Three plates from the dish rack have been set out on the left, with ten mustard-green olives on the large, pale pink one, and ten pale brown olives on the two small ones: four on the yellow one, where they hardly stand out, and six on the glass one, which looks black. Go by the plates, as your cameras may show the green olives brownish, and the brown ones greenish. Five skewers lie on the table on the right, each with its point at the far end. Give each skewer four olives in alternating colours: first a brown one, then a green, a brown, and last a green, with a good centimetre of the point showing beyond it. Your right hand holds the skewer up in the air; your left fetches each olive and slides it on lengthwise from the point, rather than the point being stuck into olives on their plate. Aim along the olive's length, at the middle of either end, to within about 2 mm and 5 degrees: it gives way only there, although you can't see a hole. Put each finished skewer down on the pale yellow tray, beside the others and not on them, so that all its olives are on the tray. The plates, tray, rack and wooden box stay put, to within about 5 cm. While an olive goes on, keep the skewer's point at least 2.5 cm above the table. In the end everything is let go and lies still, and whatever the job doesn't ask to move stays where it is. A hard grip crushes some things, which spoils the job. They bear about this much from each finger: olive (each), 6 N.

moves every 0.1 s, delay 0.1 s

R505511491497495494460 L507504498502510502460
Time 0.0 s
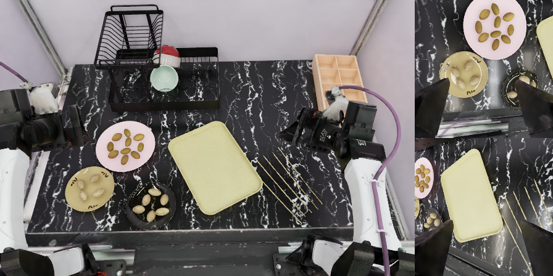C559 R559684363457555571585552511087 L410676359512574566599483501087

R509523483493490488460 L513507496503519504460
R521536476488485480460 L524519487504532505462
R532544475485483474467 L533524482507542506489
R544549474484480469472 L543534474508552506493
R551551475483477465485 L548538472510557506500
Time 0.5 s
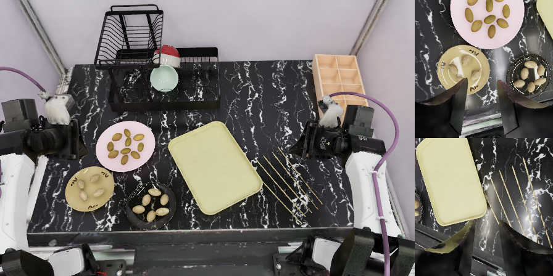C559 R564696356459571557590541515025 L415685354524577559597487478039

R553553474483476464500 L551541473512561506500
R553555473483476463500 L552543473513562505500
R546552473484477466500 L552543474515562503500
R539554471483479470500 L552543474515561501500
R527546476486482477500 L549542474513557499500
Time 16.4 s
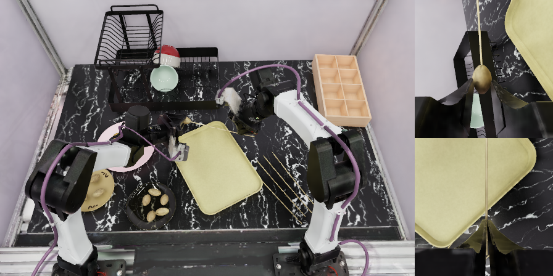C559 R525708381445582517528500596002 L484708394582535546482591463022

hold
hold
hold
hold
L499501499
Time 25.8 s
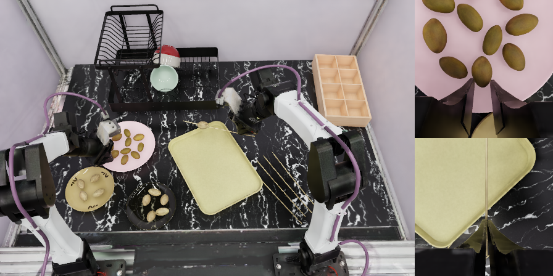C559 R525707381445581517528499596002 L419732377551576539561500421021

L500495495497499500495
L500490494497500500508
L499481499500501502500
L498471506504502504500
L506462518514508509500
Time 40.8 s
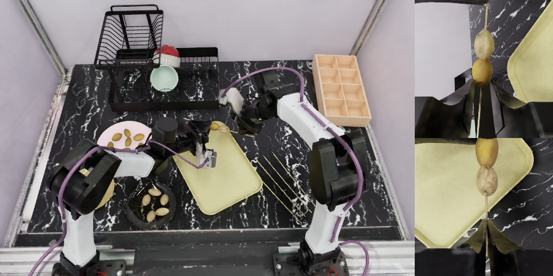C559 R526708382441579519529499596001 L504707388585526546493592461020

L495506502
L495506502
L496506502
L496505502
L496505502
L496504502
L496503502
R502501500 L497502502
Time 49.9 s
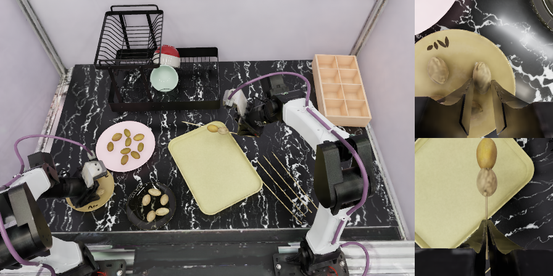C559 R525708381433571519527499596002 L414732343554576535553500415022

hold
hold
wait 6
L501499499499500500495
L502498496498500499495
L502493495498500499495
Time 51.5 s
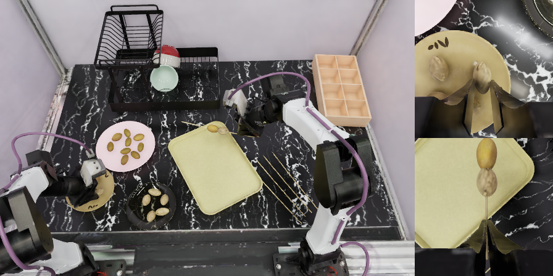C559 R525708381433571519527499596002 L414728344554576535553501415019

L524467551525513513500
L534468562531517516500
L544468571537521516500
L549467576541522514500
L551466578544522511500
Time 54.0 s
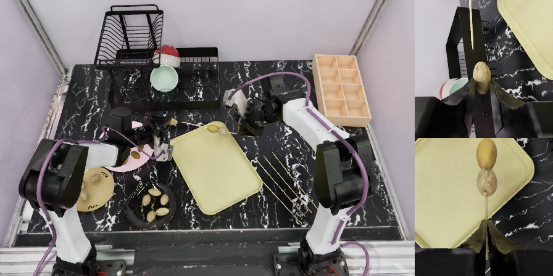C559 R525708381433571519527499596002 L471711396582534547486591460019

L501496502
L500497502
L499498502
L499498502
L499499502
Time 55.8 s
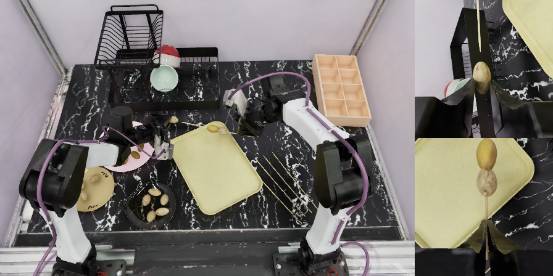C559 R525708381433571519527499596002 L472710397582532547486591462019

L509499496
L506499498
L503499499
hold
hold
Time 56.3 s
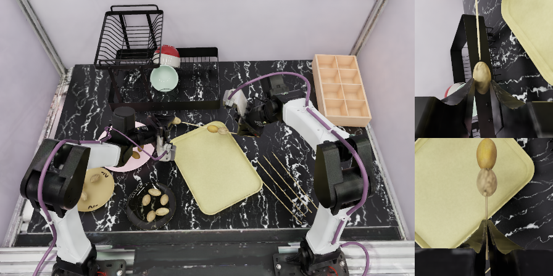C559 R525708381433571519527499596002 L474710396583532546485591462019

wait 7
L503500498500501500500
L507500496500502500500
L509499497
L508499497
L508499499501498500500
L507499500500496500500
L513499497501496500500
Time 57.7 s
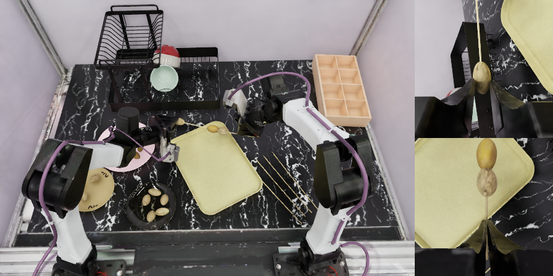C559 R525708381433571519527499596002 L478710394583533544485591462019

L517498494
L513497495
L506498496
L499499498
L497499499
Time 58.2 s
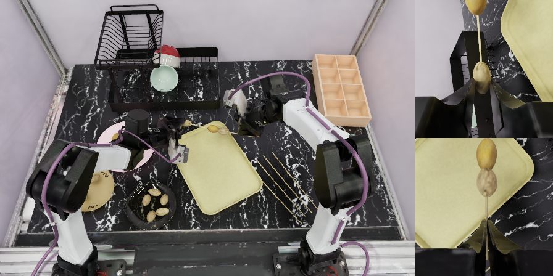C559 R525708381433572520527499596001 L483710393582534546485591461019

L497499499
L497499499
L497499499
L498499499
hold
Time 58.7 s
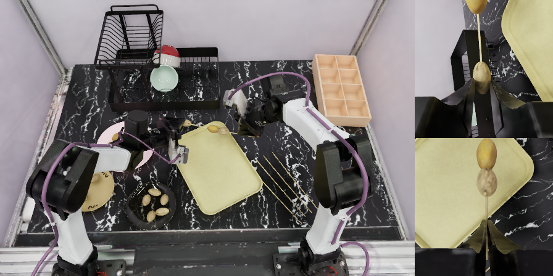C559 R525708381433572520527499596001 L483710393582533547486591462019

hold
hold
hold
L502499500499499500500
L504499500
L511498499499498500500
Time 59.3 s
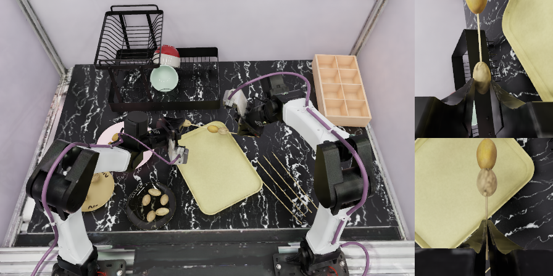C559 R525708381433571519527499596001 L483710393582532548486592462019

L519498497
L530497493
L538496490
L538496490500501499500
R499499502 L536495492500502499500
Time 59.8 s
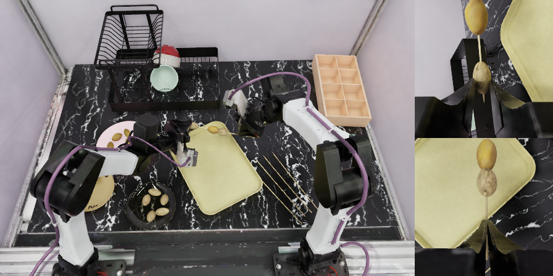C559 R525708380433572519527500596002 L490710390580534549486591461019

R499499503 L529495496500503499500
R499499504 L524496498500503499500
R500499504 L516497499500502499514
R501500503 L511498498500502499514
R501500502 L504499492497500500511
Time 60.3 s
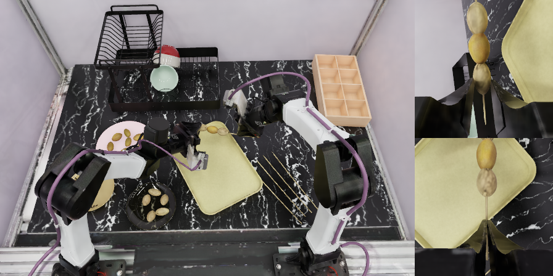C559 R525707380432571519526500596002 L496709387581533548485591462027

L496500488495497501500
R501500501 L482503481489489501500
R500500501501500500500 L470508474483483502500
R500499502501500501500 L455515473474474502500
R499499502502500503500 L445522475468467502500
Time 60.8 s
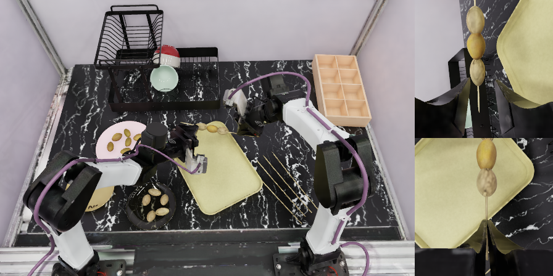C559 R524707381432570519526499596001 L492707381577536553490588454033

R499499501501500504500 L436526479463461499500
R500500500501501505500 L430530480460457496500
R501499498500501506500 L427532481459454491500
R501498497500501507500 L424532482459453488500
R501497497500501506500 L424531483461452483500
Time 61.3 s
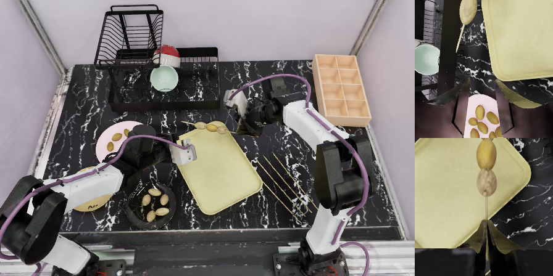C559 R524708382430569521527497596001 L472708376555552566523566429033

R501497497499501506500 L427529483463453479500
R500497497499500505500 L428526485468454475500
R500497497498500504500 L429525486472455472500
R500498497498500504500 L438526486477459473500
R500498496498500503500 L450526486481464474500
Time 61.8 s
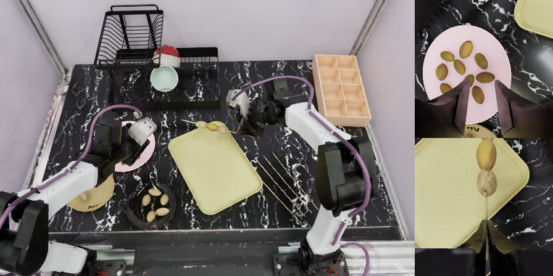C559 R525708382429566522527497596001 L441714375529564571577528443033

R500498497498500503500 L470526486485474479500
R500499497498501502500 L483524487488482483500
R500499497 L495519491491491488500
R500500497 L501515494494496492500
L503511497496499495500
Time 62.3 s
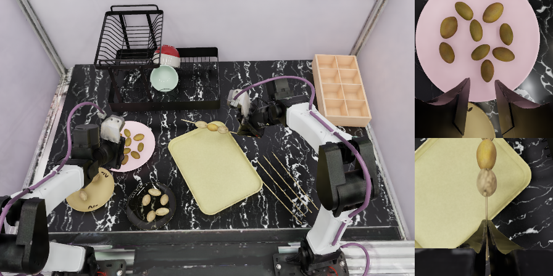C559 R525708381427565522528499596002 L428720372520568570595505468033

L503511497496500497500
L503510497496501498500
L502510498496501498500
L502509498497501499500
L501505499
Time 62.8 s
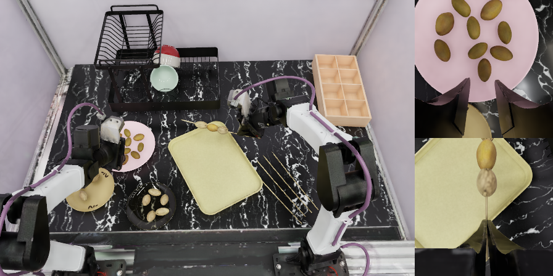C559 R525707381427565522528499596001 L429722371522569569595501469033

hold
hold
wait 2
L499500501
L500500502501499500500
L500503502
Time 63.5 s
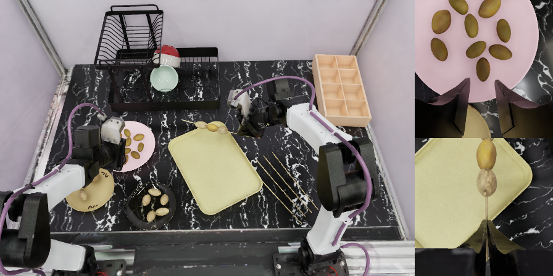C559 R525707381427565522528499596001 L429723371522570568595500469033

L501507502
L501512501
L500515500
L500516500
L500516500
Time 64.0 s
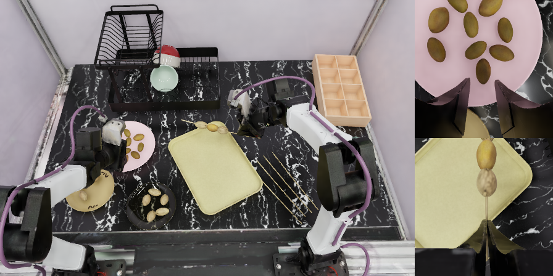C559 R525707381427565522528499596001 L429726372522570568595500469033

L500514500
L500512500
L500506501
L500502502
hold
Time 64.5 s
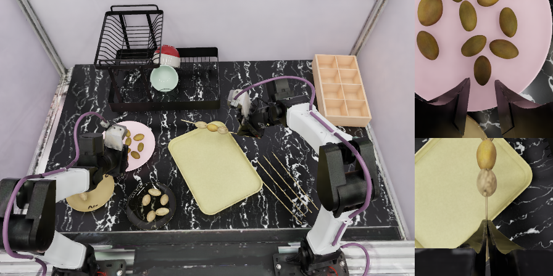C559 R525707381427565522528499596001 L429731371522570568595500469033

hold
hold
L500502499
L500502499499499501495
L500502499499499500495
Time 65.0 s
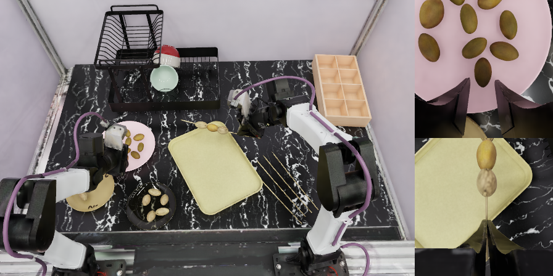C559 R525707381427565522528499596001 L429731371522569569595500469032

L500501500499499501495
L499500500499499501495
L499500500499499501495
L499500500500499501495
L499500500500500500495
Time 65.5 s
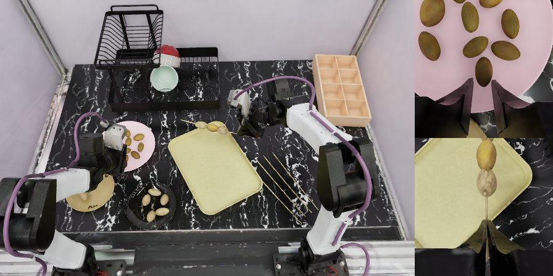C559 R525707381427565522528499596001 L429732371521569569596500470023

L500500500500500500495
hold
hold
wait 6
L500501497498500500495
L500502495497500500495
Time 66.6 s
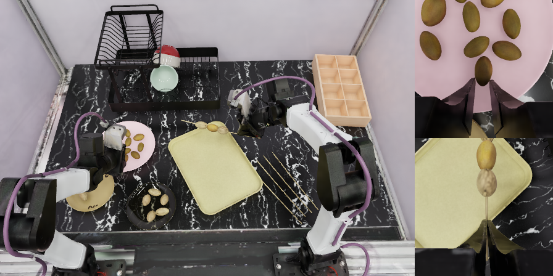C559 R525708381427565522528499596001 L429732371521569569596500471018

L500498493496501501500
L500494492495501501500
L500483496498503503500
L500473500501506505508
L506463512508514510500
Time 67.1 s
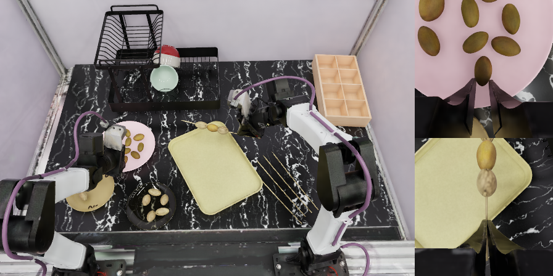C559 R525708381427565522528499596001 L429731370521572566596500470017

L512456523514522515500
L524458531520533521500
L533461534524540524500
L541464535529546526500
L546465539533550525500
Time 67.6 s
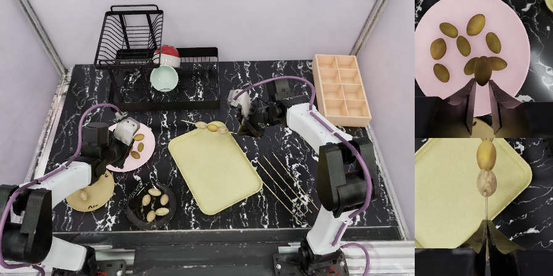C559 R525708381427565522528499596001 L435721376528566569581522446017

L549464541538552522500
L552461541542554519500
L553459539545554514500
L554458537546554511500
L551460534545550507500
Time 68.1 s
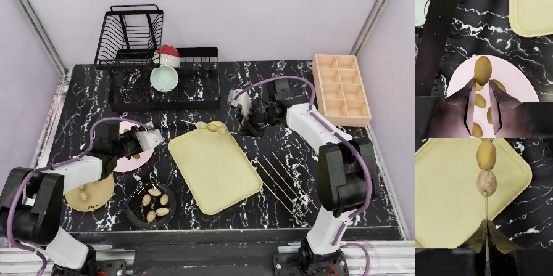C559 R525708381427565522528499596001 L451716386554553565532559426017

L546462532543547503500
L539466527538539500500
L532470523533533498500
L527474513526525498500
L525477506521520497500
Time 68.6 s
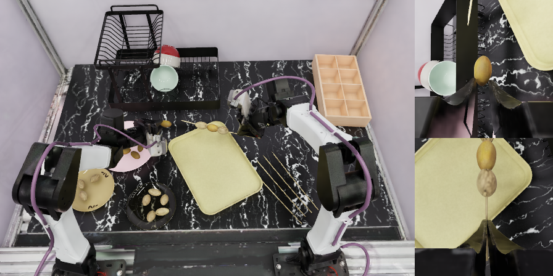C559 R525708381427565522528499596001 L465713396580534550499583444017

L518480501515514497500
L515483500512511498500
L510484501509508498500
L508486502507506498500
L507487502506505498500
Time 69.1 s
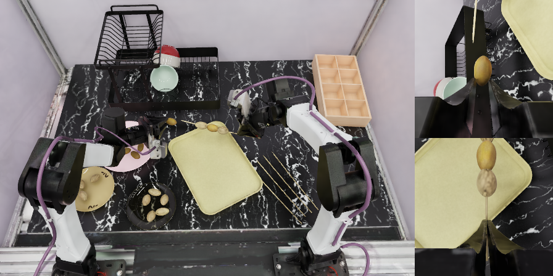C559 R525708381427565522528499596001 L469711396586528544495589454017

L506488503506504499500
L506488503505504499500
L505489502505504499500
L505490502504504499500
L503494500503503499500
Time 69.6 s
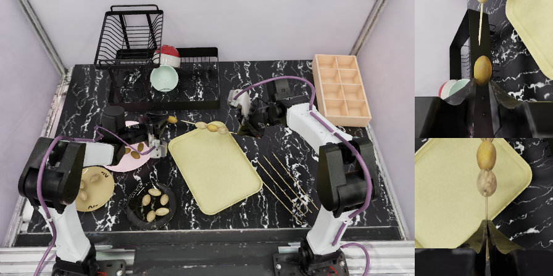C559 R525708381427565522528499596001 L470709396587526543494590457017

L502498500
hold
hold
hold
hold
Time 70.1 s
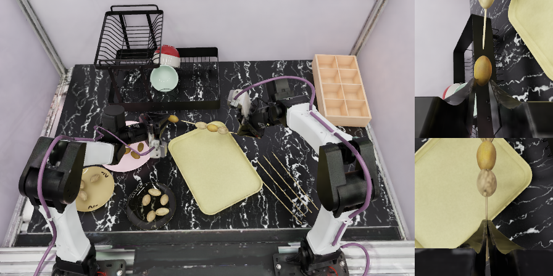C559 R525708381427565522528499596001 L471708396588524541494591459017

hold
L501500500
L503500500
L505499500500501500500
L506500499
L504501500
L502502499
L501502499
hold
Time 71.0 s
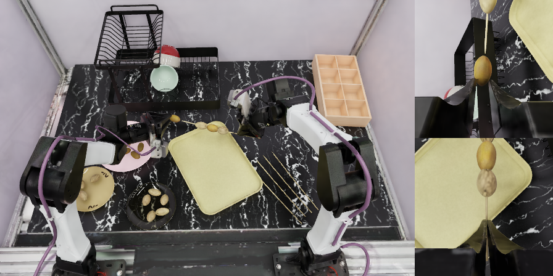C559 R525708381427565522528499596001 L472707396589524540494591460017

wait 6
L503501499
L506501497499501500500
L507501497
L507500498
L505500500500498500500
L506500501500497500500
L507501500499496500500
